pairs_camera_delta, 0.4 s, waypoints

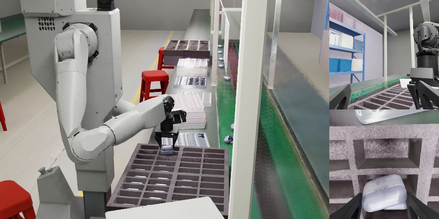R 12 168 1808, 2 90 44, 99 5 -16, 56. L 63 25 1955, 34 -24 -91, -92 14 -38, 84. Camera 877, 0 -94 -34

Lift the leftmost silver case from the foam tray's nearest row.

R: position x=+2 y=-11 z=-8 rotation rx=+0.3 ry=-1.1 rz=-0.3 grip=-4 | L: rotation rx=-0.3 ry=+0.3 rz=-0.2 grip=-1
